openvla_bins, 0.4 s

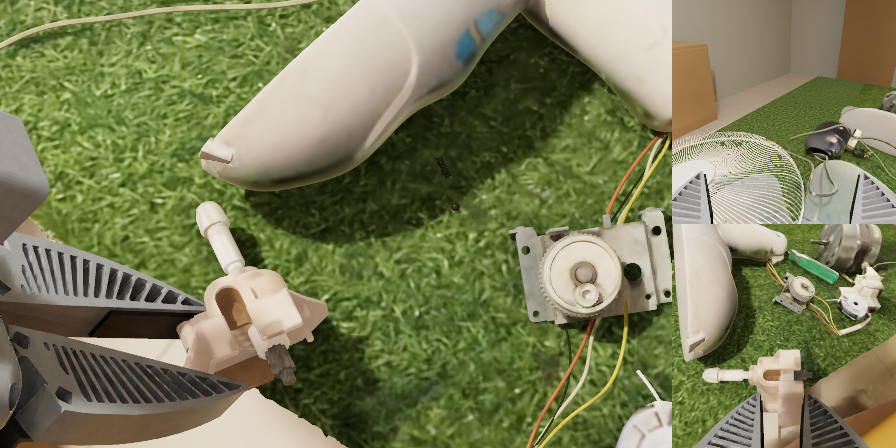R -61 56 782, 67 16 73, 40 75 -53, 32. L -318 -391 792, 94 11 31, 1 93 -36, 119. Camera 796, -1 -35 -94

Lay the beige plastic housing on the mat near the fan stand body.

160 134 126 127 120 105 44 128 128 128 128 128 128 252
